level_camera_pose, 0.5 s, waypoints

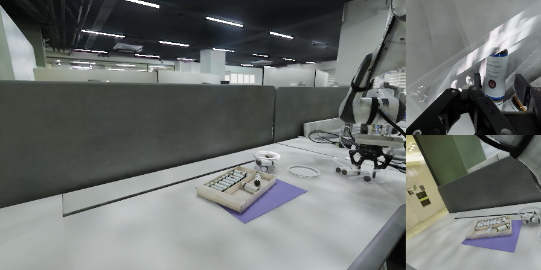R 683 337 783, 0 100 -1, -82 1 58, 40. Camera 361, 0 21 98, 100 1 0
R671584446500600499418501558040

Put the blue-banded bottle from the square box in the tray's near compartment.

R671585445500600500417500556040
